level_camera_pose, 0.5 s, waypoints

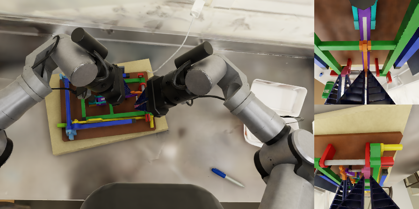R 46 770 257, -49 87 -3, 12 4 -99, 12. L 15 774 304, 45 89 7, -16 0 99, 6. Camera 878, 13 94 32, 99 -14 0
R511693314451587497512504401012 L504694326545589507484500599006

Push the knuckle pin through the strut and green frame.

R511693315451587497512503401000 L504694326546589508484500599004
